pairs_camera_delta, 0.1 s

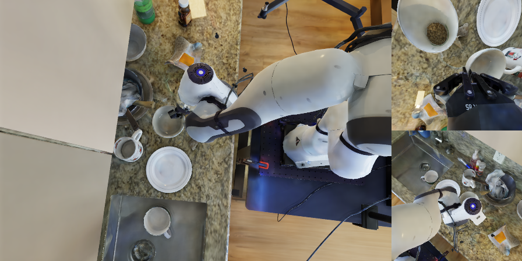R -55 -61 945, -20 26 95, -86 42 -29, 9. Camera 1181, 0 -16 -99

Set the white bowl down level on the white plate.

position x=+7 y=+38 z=-37 rotation rx=-0.1 ry=-0.1 rz=-3.5 grip=-9
